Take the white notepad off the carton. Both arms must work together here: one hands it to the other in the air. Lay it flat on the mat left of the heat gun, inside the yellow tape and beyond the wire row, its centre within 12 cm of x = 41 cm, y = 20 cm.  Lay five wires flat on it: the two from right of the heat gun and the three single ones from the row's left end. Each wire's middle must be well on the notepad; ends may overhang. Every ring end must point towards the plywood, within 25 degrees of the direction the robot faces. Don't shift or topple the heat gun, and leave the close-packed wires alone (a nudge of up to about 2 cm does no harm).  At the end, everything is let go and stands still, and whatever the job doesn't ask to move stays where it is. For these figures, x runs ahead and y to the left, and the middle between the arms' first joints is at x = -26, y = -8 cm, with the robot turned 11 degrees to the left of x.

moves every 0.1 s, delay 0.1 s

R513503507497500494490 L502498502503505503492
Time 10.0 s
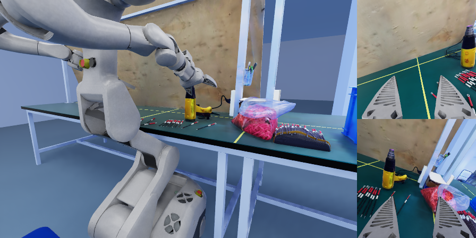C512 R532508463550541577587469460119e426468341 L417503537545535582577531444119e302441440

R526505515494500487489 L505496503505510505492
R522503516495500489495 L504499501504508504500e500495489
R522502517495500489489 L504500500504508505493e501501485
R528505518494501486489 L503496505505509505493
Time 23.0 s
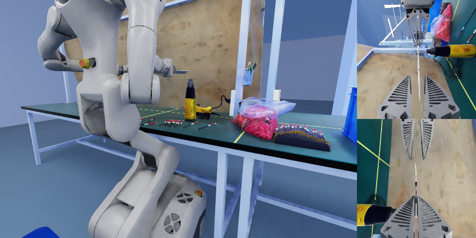C512 R494478532532501595501400501005e461504370 L469478557599500510500600499040e325458494

R495497503501499500495
R497498503
R498498502
hold
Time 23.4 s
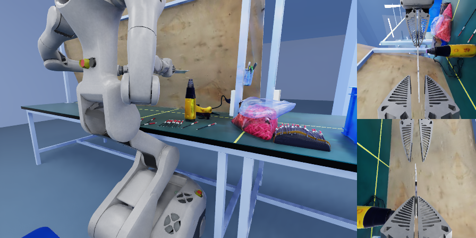C512 R493478533532501595501400500005e461504371 L469478557599500510500600499040e326458494

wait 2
L513501501501500500490
L523502502501500500490
L524496506
L515495505
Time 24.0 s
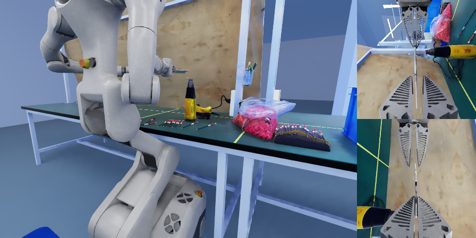C512 R493478533532500595501400500005e461504371 L474480556600500509500600499030e328461496

L512495505501499499488
L513499504500499500488
L512498503500500500495
L510497503
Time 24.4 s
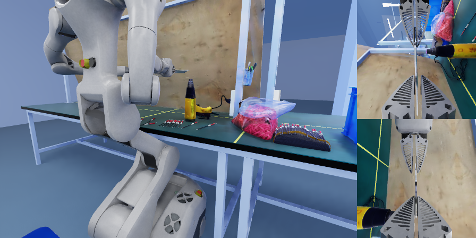C512 R492478533532500595501400500005e461504371 L480480557600500510500600500017e331463498

L508498504
L506499503
L505500503
L505500503
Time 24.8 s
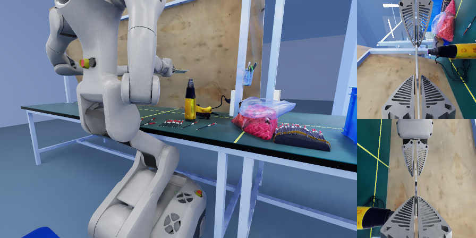C512 R492478533532500595501400500005e461504371 L483479557600499509501600500017e333465500

L505500503
L505500503
L503500503
L501500504500499500483
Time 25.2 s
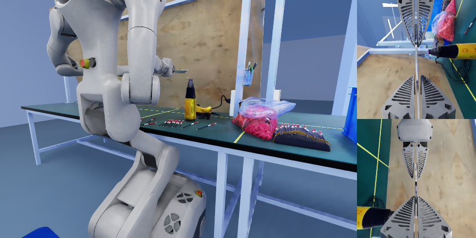C512 R492478533532500595501400500005e461504371 L485479557600499509501600500017e335465500

L500501503500499500483
L499501503500499500494
L499501503500499500494
L499501503500499501494
L499501503
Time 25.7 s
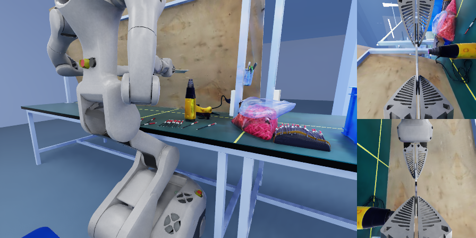C512 R492478533532500595501400500005e461504371 L485479558600499509501600500006e335466500

L499501503
L499501502
L499501502
L499501502
L500501502
L500501502
L500501502
R500500500500500500514 L500501502
R500500500500500500514 L500501502
R500500500500500500512
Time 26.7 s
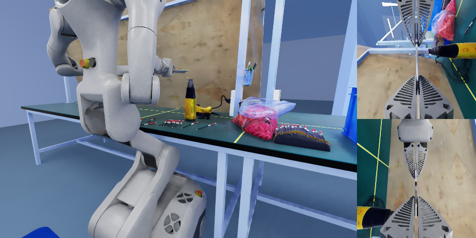C512 R492478533532500595501400500011e461504371 L485479558600500510500600500006e335466500

L500499498
L500499498
L500499498
hold
R500500500500500500509
R500500500500500500509
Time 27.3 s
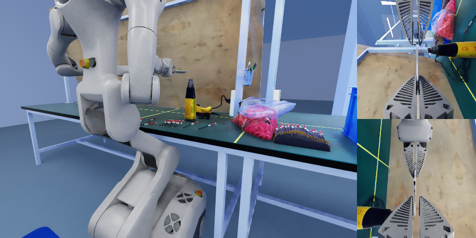C512 R492478533532500595501400500021e461504371 L485480559599500510500600500006e335466500

R500500500500500500505
hold
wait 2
R497501489
R494502479
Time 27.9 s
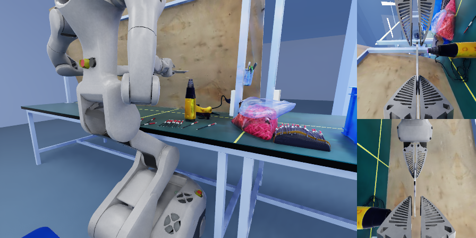C512 R492477532531500595500400499025e461503369 L485479558599500510500600500006e334466499

R497512476501500505500 L497502508500494501495
R503518478503500510500 L493504516499489502495
R510523483503501514500 L490512523498484504495
R514525488503501516500 L488514526497481505495
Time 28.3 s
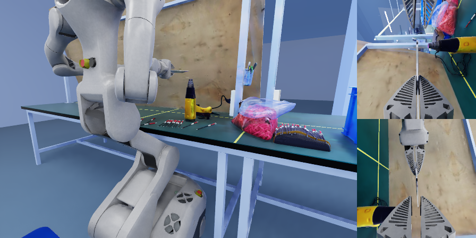C512 R491481525531499595510401495025e461501361 L483479563598501520499600500006e332466497

R515524491504501516500 L489519524497480505495
R515524492504500515500 L490523523497481505495
R513524492503500514500 L494528519496482505495
R510522493503500513500 L498533515495483505495
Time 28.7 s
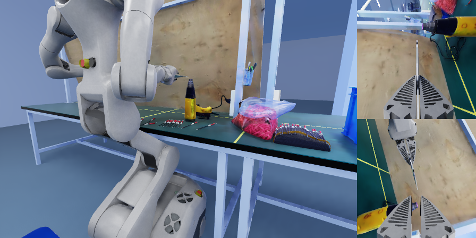C512 R497489522532499595532406488025e461499356 L479486573588509546491600496006e330471490

R507517495502500510500 L499523511496488503495
R505514496502500508500 L501521509497491502495
R506514496502500508500 L503529507497491503495
R507515495502500508500 L504533506496490504495
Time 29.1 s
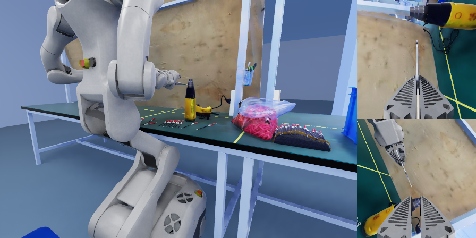C512 R501495520532500595547413484025e461497354 L480501576578518560486598488006e335480488

R505511496501500506500 L502522507497492502495
R504510497501500506500 L502521506497492502495
R506511497502500507500 L503530506496491504495
R507512496502500507500 L505534505495491503495
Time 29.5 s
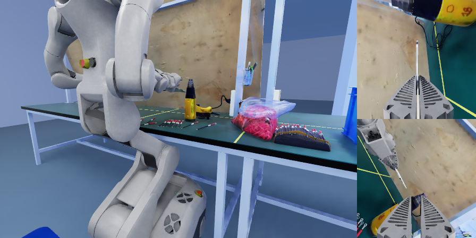C512 R503498518532500595555418481025e460497353 L481513577570526567482597481006e343487487

R505509497501500505500 L502519506497493501495
R504509497501500505500 L502521505497493502495
R506510496502500506500 L504529505497492504495e525512502
R506511496502500507500 L505535504496491504495
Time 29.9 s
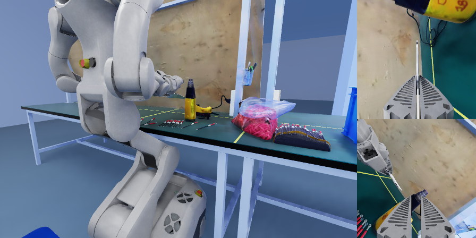C512 R505501517532499595561424479025e460497352 L483525578562532572480595475006e351492486

R504509497501500505500 L502519506498493502495
R505510497501500506500 L503521504497493502495
R508512496502500508500 L504530504496492503495
R509513495502500509500 L506535504495491503495
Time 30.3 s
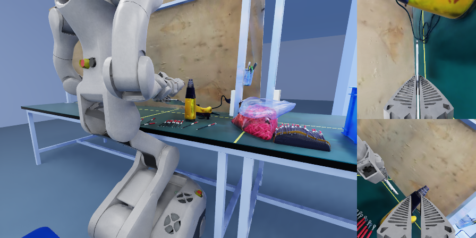C512 R506505516531500595568430477025e460496352 L484537579553538576479593469006e361497485

R506510496502500506500 L504522504497493502495
R509515494503500510500 L503522502499496501495
R514523492505500516500 L502530502499497501495
R510517494503500511500 L501524500
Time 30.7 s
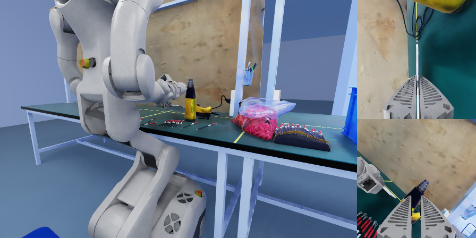C512 R510511514531500595578444474025e460496352 L485548580546541579479591465006e369499484

R504508497501500505500 L501509500
R508514495503501510500 L501508500500500500540
R514524492504501517500 L501515499500500500540
R516527492503502518500 L493512486500500500533
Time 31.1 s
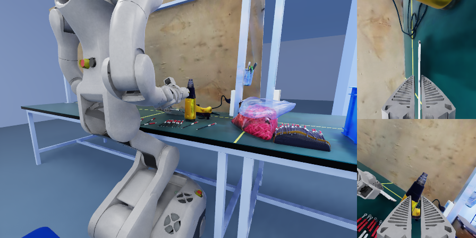C512 R514517513532501595586458471025e459497353 L485553580546541579479591465039e370500482

R514526493501503518500 L486507472499500500511
R509516496500502511500 L488505480
R508518497497504510500 L487504481497497496500
R511526496495506515500 L485499477496495492500
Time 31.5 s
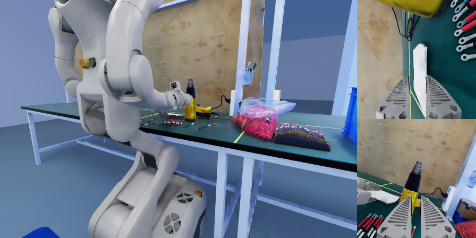C512 R517524511534506594591473468025e457497354 L482554573546541579481591464049e367501478

R509522497495505513500 L488500480493493488500
R507516498495504509500 L492500487491492485500
R505512498496504507500 L495499491491492484500
R504510498496503506500 L497499490491493485500
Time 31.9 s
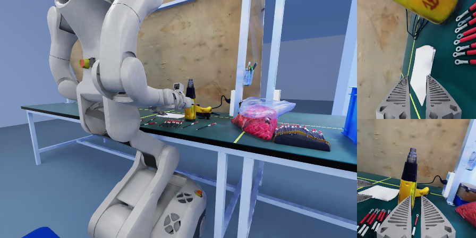C512 R519532511538517591592485464025e453497357 L477552568546540580502589455049e363504469

R503509499496503505500 L498498489491494485500
R502508500496503504500 L499498490492493484500
R501507501496503504500 L499498489492493484500
R501507501496502504500 L499498489491493485500
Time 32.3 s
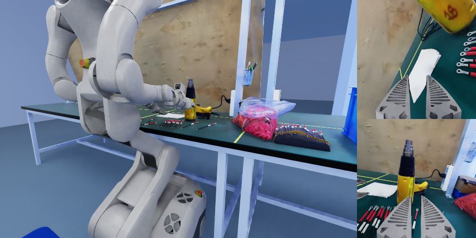C512 R521536510541526587591489460025e450497359 L476550565547538580529579446049e363506458

R501507501496502504500 L498497490491493485500
R500507501496503504500 L498497490491493484500
R500506501496503504500 L498498490491493484500
R502506501496502504500 L498497490491493484500
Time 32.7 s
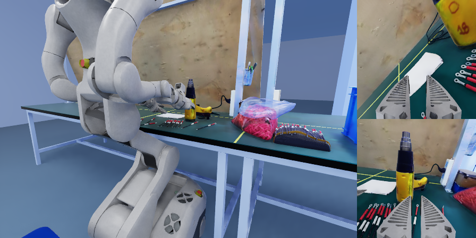C512 R521538511543532584590492458025e448497362 L474548562547537580548565442049e364506449

R502506501496502504500 L497497490491492484500
R501506501497502504500 L497498491491491484500
R500506501497503504500 L495500490490490486500
R500507501496503504500 L493500490490489487500
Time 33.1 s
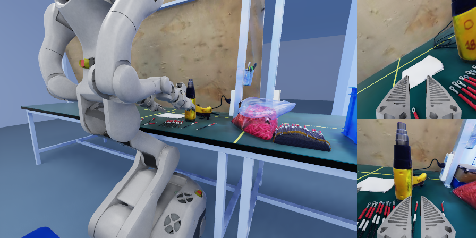C512 R522541511544539581589494455025e447498365 L472547560545537581568545442049e366506440

R500503501498501502500e498501507 L495501493494493492494e502499493
Re500501502 L499503496497498498494e492500508
R500503500498501502500 L495504495495496498500
R501503500e499501505 L496501497496495497500e502500499
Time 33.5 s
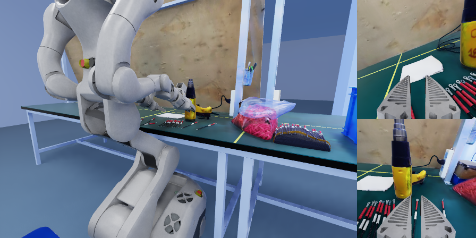C512 R522543511544543579588495453025e446499368 L470546558541539582578532446043e367506436

Re500501503 L499502497497498498500e497500505
R500502501498501501500 L495504495495495497500
R500503500e499501505 L496502496496495497494e503500498
Re500500502 L500503496497498499494e497501505
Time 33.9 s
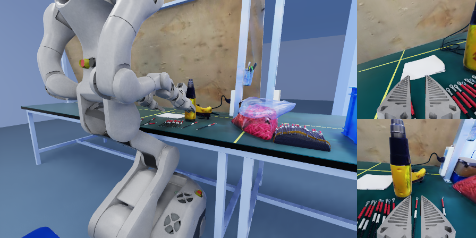C512 R522543511544546577588496452025e445499370 L468547557538541583582527450042e368506436

Re500500500 L501502499e493501511
R501503500498501502500 L495502496495495498500
R501503500e499501506 L495503496495495498500e504500498
Re499500503 L499503497497498499500e498500504
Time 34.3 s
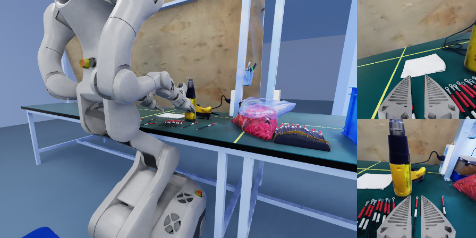C512 R522544511544548576587496452025e445499372 L466548555534545583586522453037e368506437

Re499500500 L501501499e493501510
R500504500498501502500 L495502496495495498500
R500504500e499501506 L495503496495495498494e505500497
Re500500502 L500502496498498499494e499500504
